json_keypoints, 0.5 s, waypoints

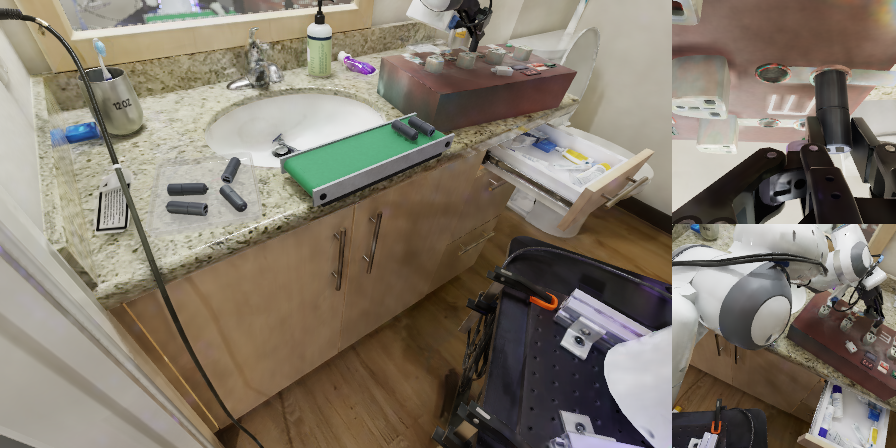R 681 412 136, 60 -40 -69, 56 83 1, 21. Camera -309 314 354, 65 30 -70, 45 -89 4
{"arm": {"points": [608.3, 460.3, 218.2, 669.0, 394.8, 135.5, 692.1, 428.8, 135.7]}}

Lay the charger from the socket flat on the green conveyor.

{"arm": {"points": [567.3, 444.9, 281.1, 640.9, 407.9, 193.3, 647.5, 426.9, 193.1]}}
